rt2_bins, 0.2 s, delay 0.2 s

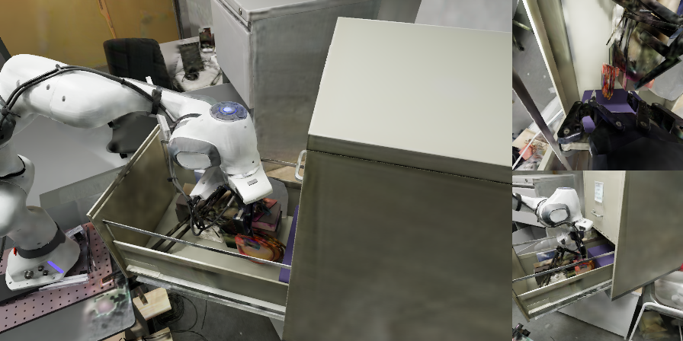R 583 -338 324, 11 -9 -99, 69 72 1, 74. Camera 391 -798 1022, 28 64 -71, 91 -41 -1

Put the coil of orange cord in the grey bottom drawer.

0 129 128 117 128 128 128 75
